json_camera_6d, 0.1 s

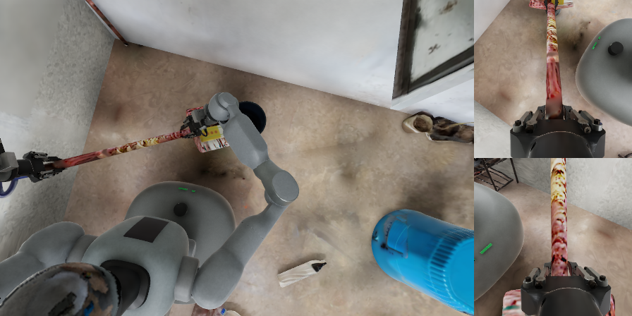R -238 -105 1119, -64 26 73, -36 -93 2, 31. L -592 23 871, 19 -4 98, 36 93 -3, 31. Camera 1484, 0 -7 -100
{"right": {"position": [-0.238, -0.105, 1.119], "rotation": [-0.683, 0.247, -0.688, -0.359, -0.933, 0.021], "gripper": 0.031}, "left": {"position": [-0.592, 0.023, 0.871], "rotation": [0.915, -0.355, -0.191, 0.356, 0.934, -0.029], "gripper": 0.031}}

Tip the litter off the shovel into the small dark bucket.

{"right": {"position": [-0.230, -0.110, 1.108], "rotation": [-0.654, 0.220, -0.723, -0.349, -0.937, 0.031], "gripper": 0.000}, "left": {"position": [-0.573, 0.011, 0.841], "rotation": [0.926, -0.346, -0.152, 0.347, 0.938, -0.023], "gripper": 0.000}}
